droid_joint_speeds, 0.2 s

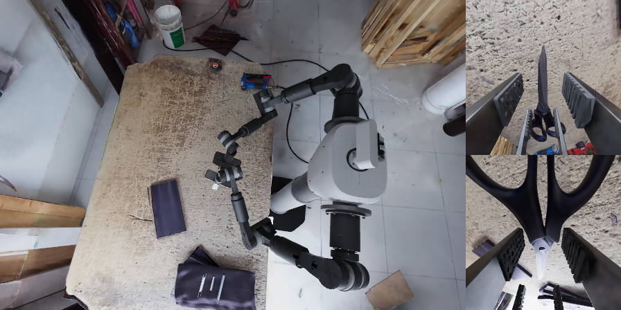R joints -43 95 43 -76 29 98 149, 523 -12 137, 19 14 -97, -97 17 -16, 42. L joints -125 -102 145 -87 -20 106 -139, 541 68 158, 14 -11 -98, 96 -23 17, 43. Camera 419 311 1436, 5 -30 -95, -99 -16 0

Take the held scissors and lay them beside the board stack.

[0.00, 0.00, 0.00, 0.00, 0.00, 0.00, 0.00, 1.00, 0.04, 0.04, 0.07, 0.02, 0.02, -0.13, 0.07, 0.59]
